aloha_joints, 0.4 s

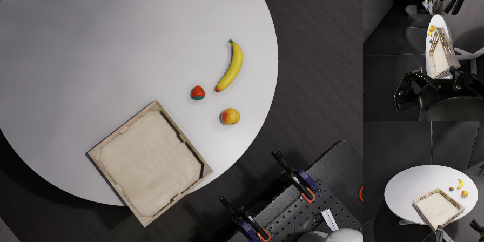R joints 73 57 0 -97 -59 84 69, 356 362 124, 66 -73 -14, -9 11 -99, 84. Camera 458 139 1480, 8 -7 -99, -65 -76 0
[1.271, 0.992, 0.008, -1.697, -1.026, 1.474, 1.209, 1.00]

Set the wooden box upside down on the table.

[1.326, 1.313, -0.033, -1.379, -1.053, 1.386, 1.184, 1.00]
